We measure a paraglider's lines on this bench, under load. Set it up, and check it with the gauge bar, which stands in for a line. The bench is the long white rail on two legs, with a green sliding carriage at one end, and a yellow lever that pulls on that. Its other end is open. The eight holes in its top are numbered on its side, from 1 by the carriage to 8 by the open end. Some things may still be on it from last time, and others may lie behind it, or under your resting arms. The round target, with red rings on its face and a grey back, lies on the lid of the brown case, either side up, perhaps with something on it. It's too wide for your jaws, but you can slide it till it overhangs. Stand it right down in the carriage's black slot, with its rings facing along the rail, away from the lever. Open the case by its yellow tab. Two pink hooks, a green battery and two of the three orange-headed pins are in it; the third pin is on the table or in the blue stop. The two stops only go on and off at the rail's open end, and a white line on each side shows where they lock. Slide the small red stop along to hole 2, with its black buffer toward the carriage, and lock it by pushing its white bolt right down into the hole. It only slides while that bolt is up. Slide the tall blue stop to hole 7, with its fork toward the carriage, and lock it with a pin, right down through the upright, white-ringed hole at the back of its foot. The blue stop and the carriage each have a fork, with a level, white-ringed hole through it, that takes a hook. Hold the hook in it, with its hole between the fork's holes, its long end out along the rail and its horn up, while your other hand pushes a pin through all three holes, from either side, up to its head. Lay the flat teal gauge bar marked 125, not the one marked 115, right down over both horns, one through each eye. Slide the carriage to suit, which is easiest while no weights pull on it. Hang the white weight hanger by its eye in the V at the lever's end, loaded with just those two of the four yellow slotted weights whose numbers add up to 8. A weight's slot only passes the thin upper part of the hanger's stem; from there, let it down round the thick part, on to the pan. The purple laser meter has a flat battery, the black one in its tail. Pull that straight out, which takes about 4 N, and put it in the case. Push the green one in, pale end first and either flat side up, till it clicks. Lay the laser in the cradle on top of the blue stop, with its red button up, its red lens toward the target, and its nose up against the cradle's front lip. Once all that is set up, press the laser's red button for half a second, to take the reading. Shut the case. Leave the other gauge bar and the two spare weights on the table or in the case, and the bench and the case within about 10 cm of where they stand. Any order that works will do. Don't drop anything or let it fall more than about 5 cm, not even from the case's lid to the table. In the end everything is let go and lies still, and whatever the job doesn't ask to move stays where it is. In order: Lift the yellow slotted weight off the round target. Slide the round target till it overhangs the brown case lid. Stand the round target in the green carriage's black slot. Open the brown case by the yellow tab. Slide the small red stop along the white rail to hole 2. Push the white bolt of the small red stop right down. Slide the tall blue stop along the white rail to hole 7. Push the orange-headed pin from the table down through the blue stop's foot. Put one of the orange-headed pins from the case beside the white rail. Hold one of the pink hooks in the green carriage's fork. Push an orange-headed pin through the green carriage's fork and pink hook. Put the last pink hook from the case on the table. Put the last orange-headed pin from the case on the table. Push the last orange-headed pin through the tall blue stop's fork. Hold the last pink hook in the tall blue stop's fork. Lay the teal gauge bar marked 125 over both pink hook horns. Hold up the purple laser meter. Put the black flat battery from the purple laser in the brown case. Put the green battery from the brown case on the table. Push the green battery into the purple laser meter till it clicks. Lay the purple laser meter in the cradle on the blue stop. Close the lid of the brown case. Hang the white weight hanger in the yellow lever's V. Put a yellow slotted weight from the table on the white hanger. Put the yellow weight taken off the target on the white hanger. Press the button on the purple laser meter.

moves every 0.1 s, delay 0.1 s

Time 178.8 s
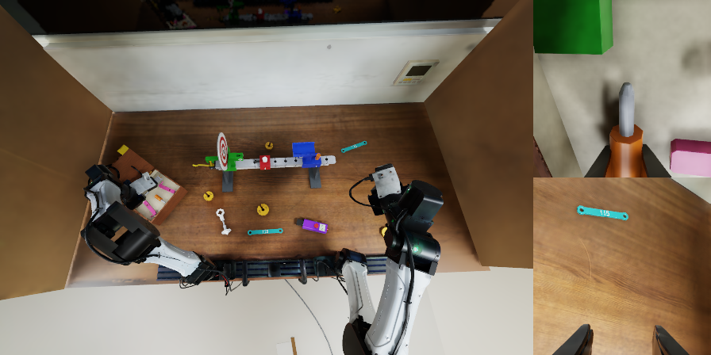C570 R582656300523564573586451516031 L366715306489599509570514430014

L547460500504506505490
L567463496504508506490
L576469494503509505490
L576477491502507504490
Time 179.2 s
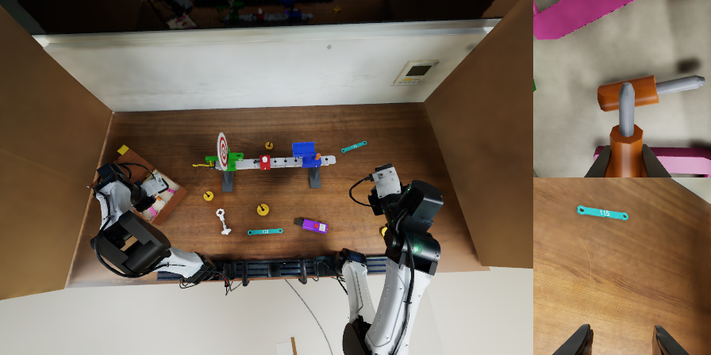C570 R582656300523564573586451516031 L386708303490599509563513423014

L576482488501506503490
L576483487501505504490
L575483487502504504490
L574485488502504503490
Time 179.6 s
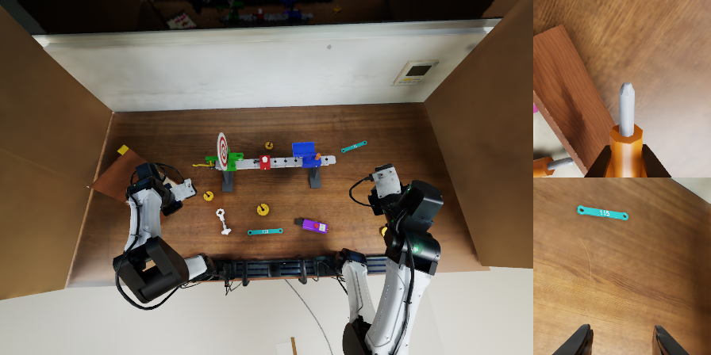C570 R582656300523564573586451516031 L413706298490599506552511415014

L573486488502502503490
L572490491502502502490
L571492493503501501490
L572495496503500500490
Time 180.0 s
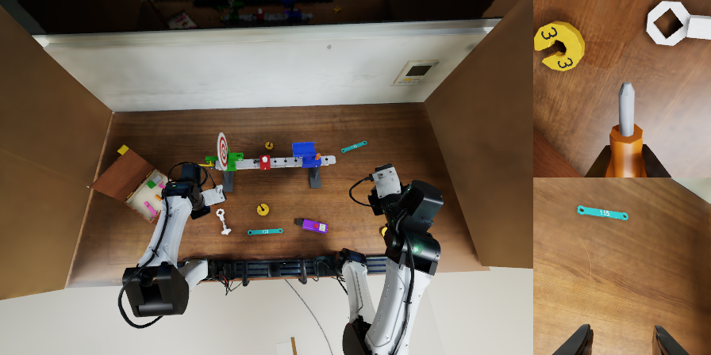C570 R582656300523564573586451516031 L435705295490599505541509409014

L573497498502500500490
L575501502501501499490
L576500508502501498490
L578498514503502496490
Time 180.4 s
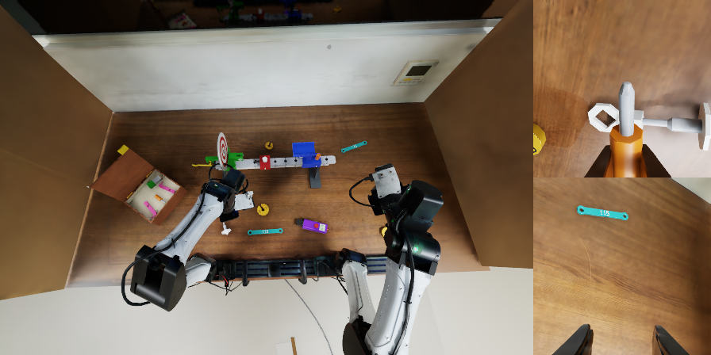C570 R582656300523564573586451516031 L463710292488599501529504404014

L580499518503503494490
L582502521502504493490
L583504520501506492490
L584505520501507492490
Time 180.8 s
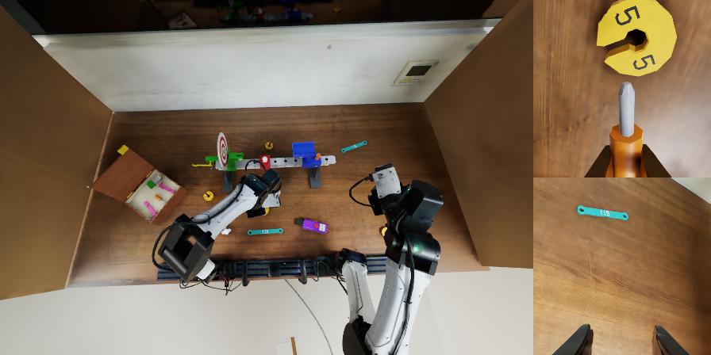C570 R582656300523564573586451516031 L484714296488599501522503402014

L585504519500508492490
L586504519500509491490
L585504517499510491490
L573506512498509492490
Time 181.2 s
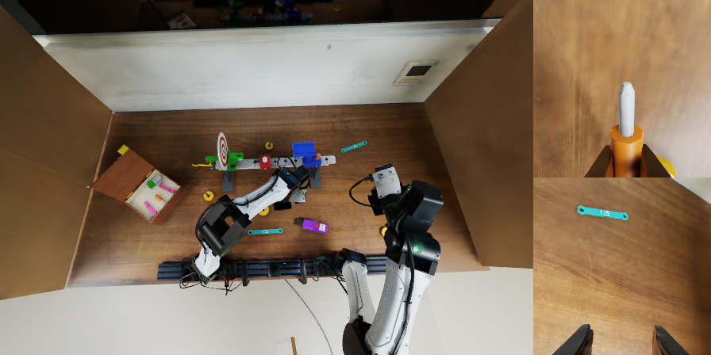C570 R582656300523564573586451516031 L509721304493600500512501401014

L562507509499508493490
L540506504499505495490
L525503501500504495490
L516495499501502496490
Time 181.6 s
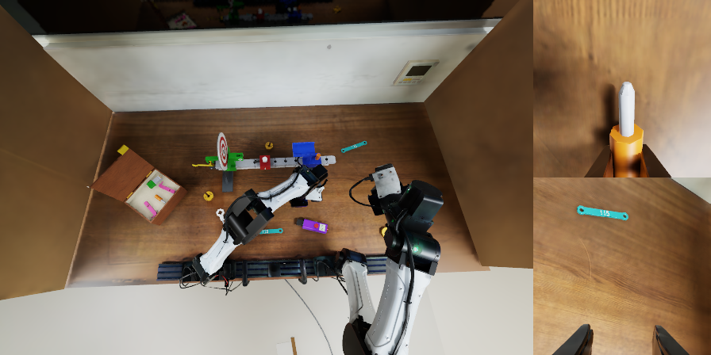C570 R582656300523564573586451516031 L524728307495600498506498400014

L514491499501502496490
L514491499501502496490
L514491499501502496490
L514491499501502496490
L514491499501502496490
L511491499501502496490
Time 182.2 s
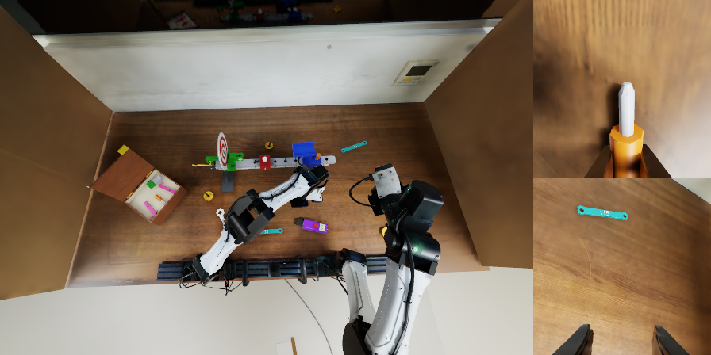C570 R582656300523564573586451516031 L526728306496600497505498400014

L508492500501501497490
L504494501
L503494502
L501496501
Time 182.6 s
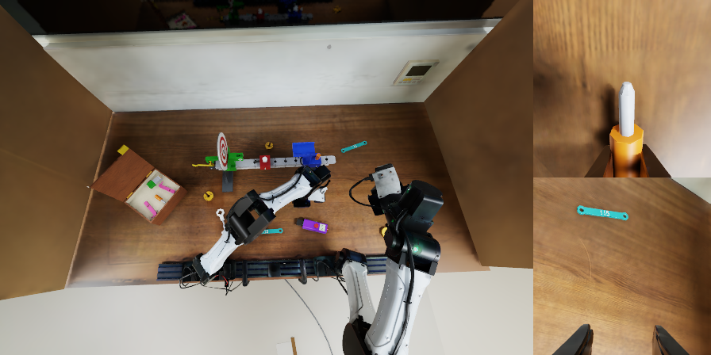C570 R582656300523564573586451516031 L528727306498600498504498400014

L500496500
L500497500
L500497500
L500497500
L500497500
L500497500
L500497500
L500497500
L500497500
L500497500
L500497500
L500497500
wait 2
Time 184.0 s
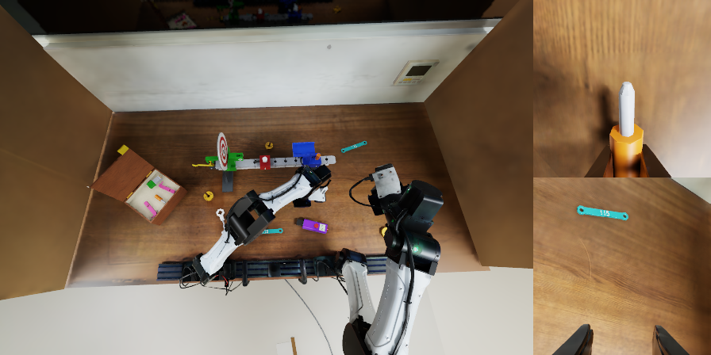C570 R582656300523564573586451516031 L528727306499600498503498400014

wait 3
L499504500
L498507500
L498509500
L496512499499499502490
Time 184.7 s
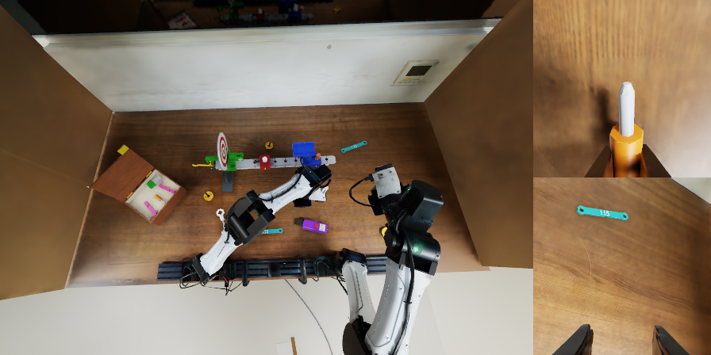C570 R582656300523564573586451516031 L529727307500600499503499400014

L496512499499499503490
L496515499499498503490
L495514499499498503490
L495514499499498503490
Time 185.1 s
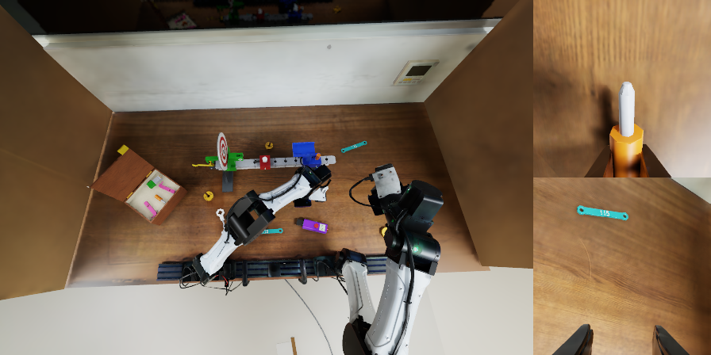C570 R582656300523564573586451516031 L529727307501600500504500400014

L494514498498499504490
L494514498498499504490
L494514498498499504490
L494514498498499504490
L494513499498499503490
L495513499498499503490
L495512499499499503490
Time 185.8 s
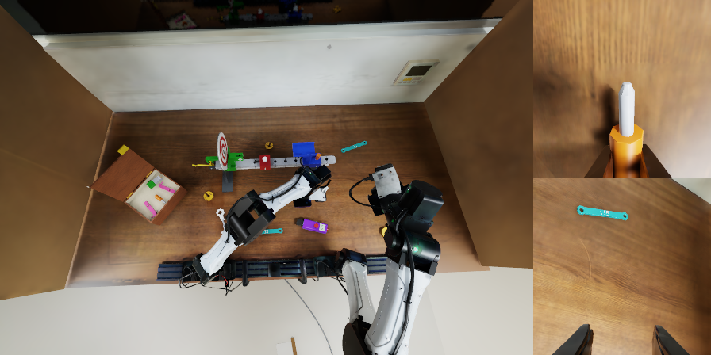C570 R582656300523564573586451516031 L529728307500600499504499400014

L496508499
L500500500500500500490
hold
hold
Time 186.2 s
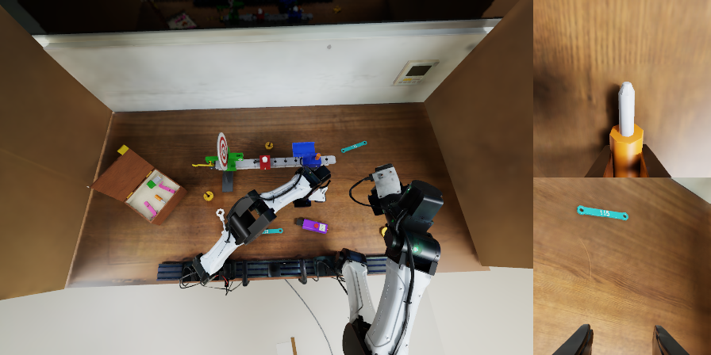C570 R582656300523564573586451516031 L529729307500600499505499400014

hold
L500500500500500500532
L500500500500500500532
L500500500500500500521
hold
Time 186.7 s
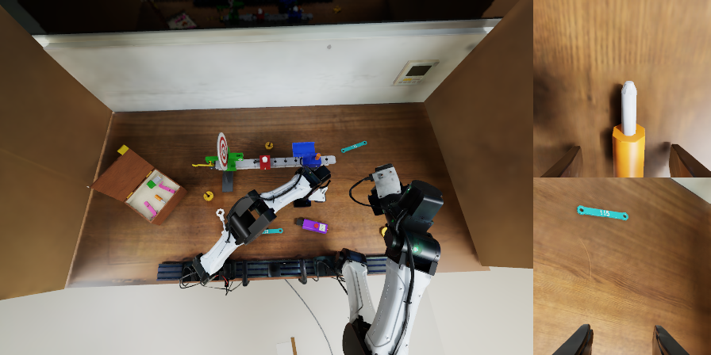C570 R582656300523564573586451516031 L529729307500600499505499400044

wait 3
L500492500
L500484500
L493466498502496500500
L490448498505492498500
L473442494510481496495
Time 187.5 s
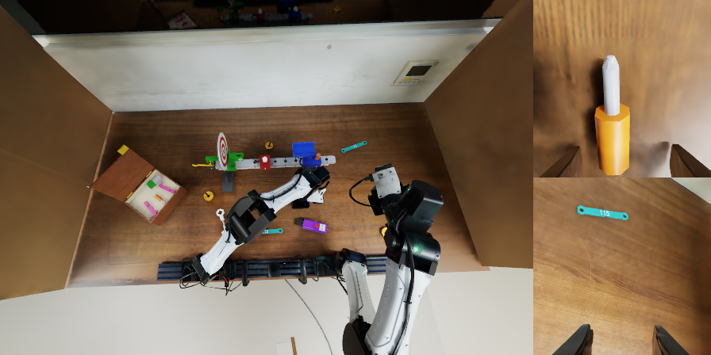C570 R582656300523564573586451516031 L525727304494600495507496400045

L455441489514471495495
L441449484515463496490
L435458483516458498492
L431464484516455499492
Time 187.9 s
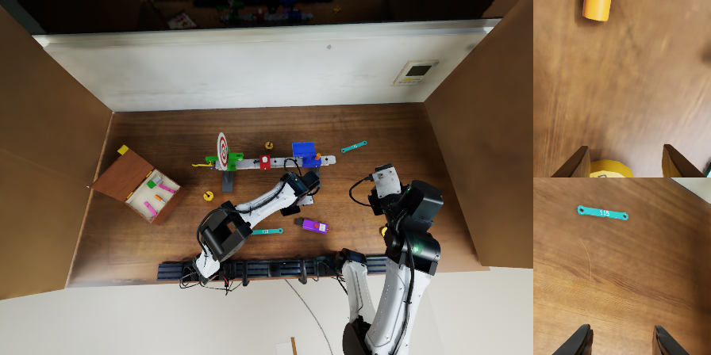C570 R582656300523564573586451516031 L510715296494600503530505405035

L431466484516454499500
L431467486517454498500
L430468487517454498500
L429472491517454498500
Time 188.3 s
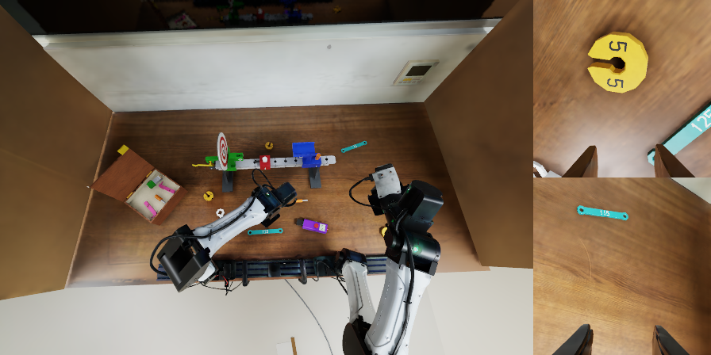C570 R582656300523564573586451516031 L484706288487598513571519432029

L430475495517454498500
L430479501516454498500
L430481504516455498500
L430484510515457498500
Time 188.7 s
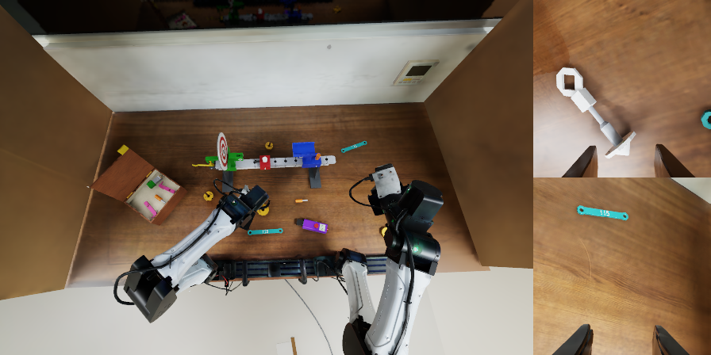C570 R582656300523564573586451516031 L464701286480596518592524469029

L430486512514459498500
L431489517513460498500
L433492521514462497500
L434494526513463496500
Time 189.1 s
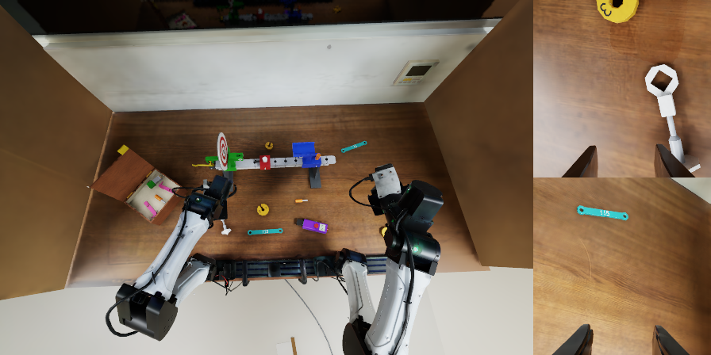C570 R582656300523564573586451516031 L439698292473595519594522525029

L435496527512464496500
L438497531510465495500
L440494537512464494500
L439490542515463494500
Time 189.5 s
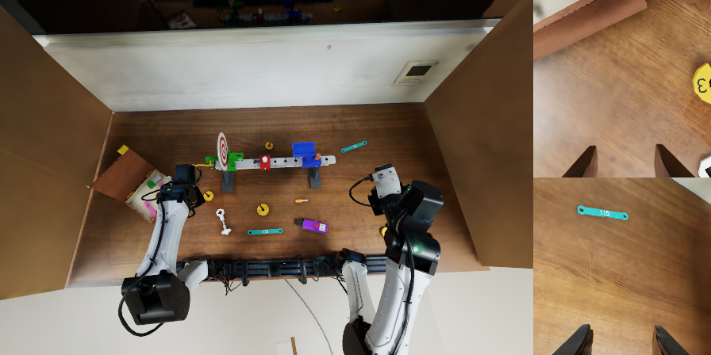C570 R582656300523564573586451516031 L419701299469594514579517559029

L438491542516462494500
L446498537515468495500
L455504532513474496500
L472506521510484497500
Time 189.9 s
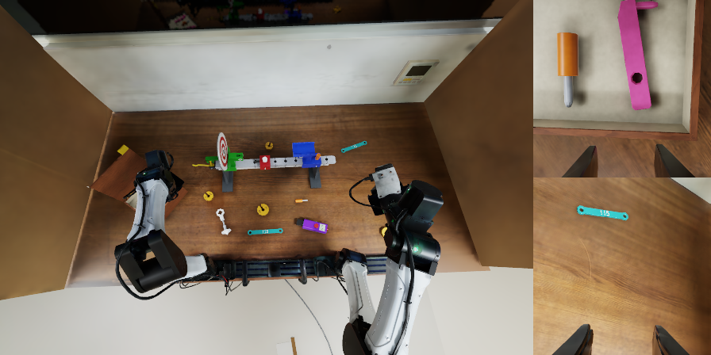C570 R582656300523564573586451516031 L399705311469594512549505587029

L482504516508491499500
L491497511507496500500
L494494508505498500500
L496493505504499500500
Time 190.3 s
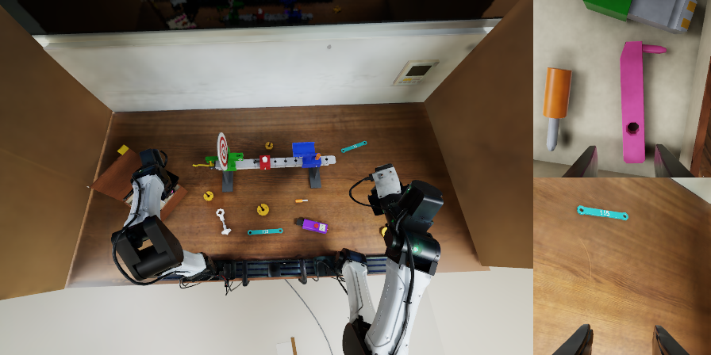C570 R582656300523564573586451516031 L396708314469594513543501590029

L495493504503499500500
L495492504503499500500
L495492504503499500500
L496492505503499500500
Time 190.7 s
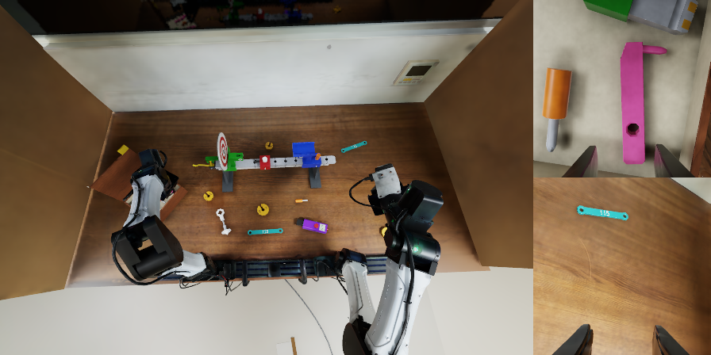C570 R582656300523564573586451516031 L396708314470594513543501590029

L497492505503500501500
L498494505
L498495503
L499496502
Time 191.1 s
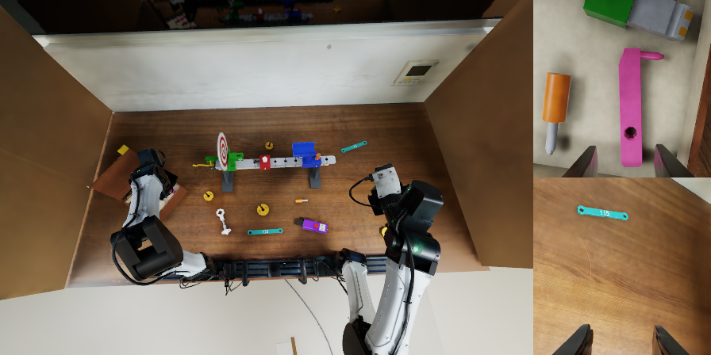C570 R582656300523564573586451516031 L395707315470594515542500591029

L499497502
L500498501
L500498500
L500498500
L500498500
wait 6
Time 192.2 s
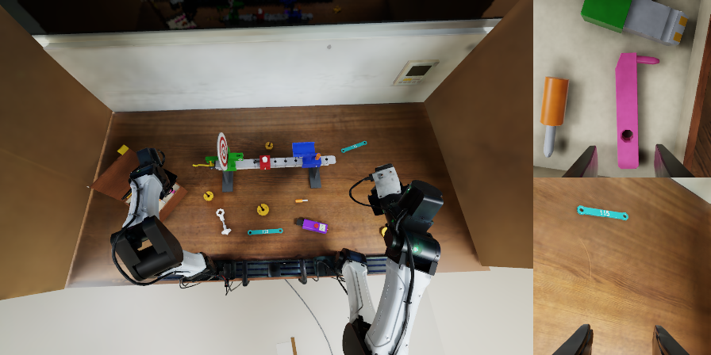C570 R582656300523564573586451516031 L395707315470594515542499591029

hold
hold
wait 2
L497509502
L495515504
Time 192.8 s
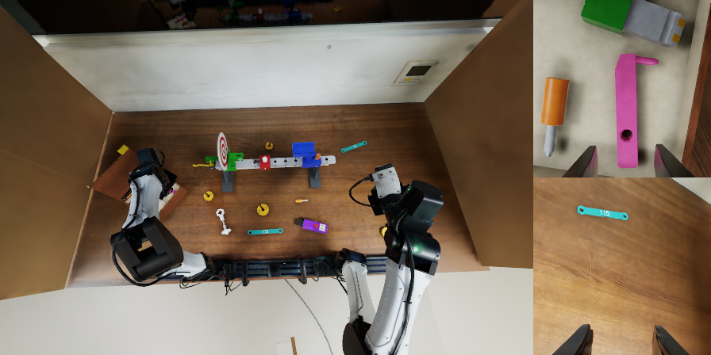C570 R582656300523564573586451516031 L395706316469594517542498591029

L495519502498499499500
L497526497495499498500
L498530495494499497500
L499530494494500497500
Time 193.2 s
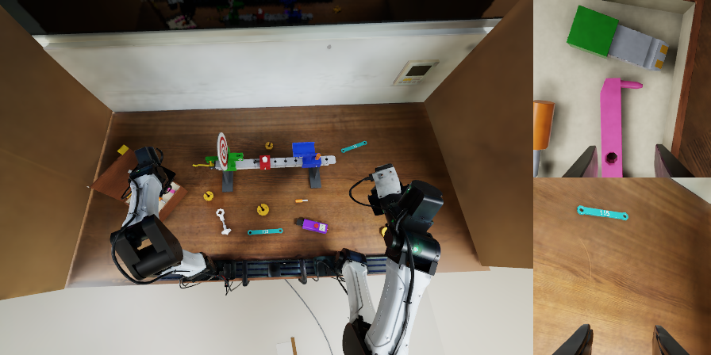C570 R582656300523564573586451516031 L392707320467592521542494591029

L501527491493500497500
L502527490493500497500
L502528491493500497500
L501530491493500497500
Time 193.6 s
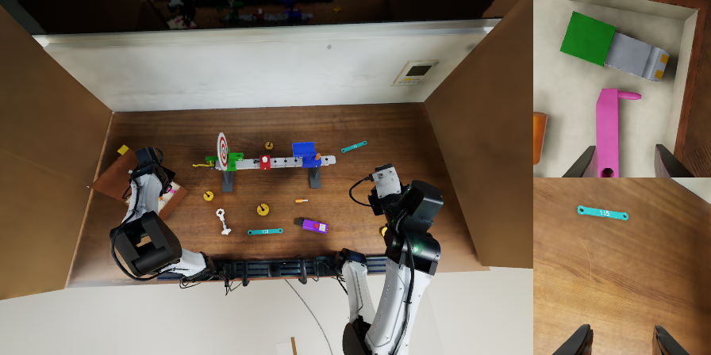C570 R582656300523564573586451516031 L391708320467592521541494591029

L501531490492500496500
L502528489492500496500
L503524489493501497500
L504521490494501497500
